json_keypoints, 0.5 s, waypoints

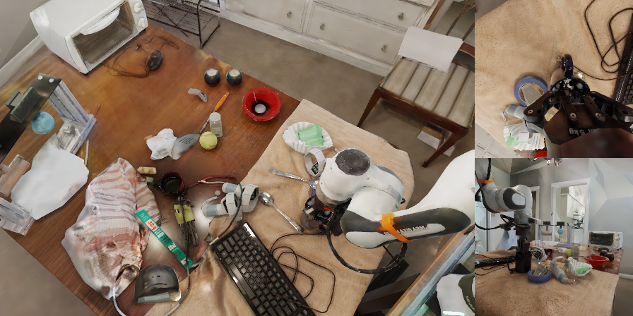R 443 151 76, 0 0 -100, 18 98 0, 25. Camera 359 546 1046, 35 -30 -89, -65 -76 0
{"arm": {"points": [443.2, 151.5, 196.0, 439.1, 129.1, 76.1, 447.1, 173.0, 75.9]}}

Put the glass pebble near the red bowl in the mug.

{"arm": {"points": [443.6, 151.2, 236.0, 437.7, 121.7, 116.1, 448.5, 180.4, 115.9]}}
